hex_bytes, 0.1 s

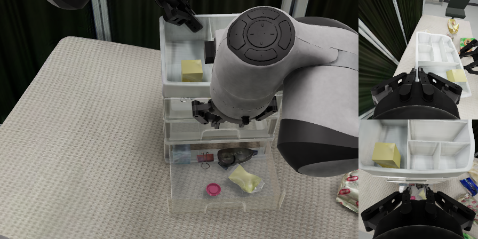R 88 610 553, 0 90 44, 100 -3 6, 36. L 26 537 735, 61 79 3, 5 0 -100, 5. Camera 769, 0 74 67, 100 0 0

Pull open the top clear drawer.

82D7FF81780080080095A800800800800800800FF6
